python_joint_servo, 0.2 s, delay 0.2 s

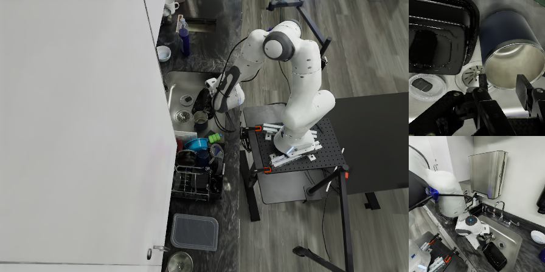R joints -67 32 31 -147 21 195 -47, 417 -284 155, 36 -7 -93, 30 95 4, 36. Camera 524 559 1489, -5 -44 -89, -99 12 0
arm.servo_j([-1.169, 0.557, 0.545, -2.562, 0.363, 3.397, -0.826])
arm.gripper.move(0.036)

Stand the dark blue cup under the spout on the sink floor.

arm.servo_j([-1.092, 0.644, 0.473, -2.473, 0.354, 3.438, -0.860])
arm.gripper.move(0.035)
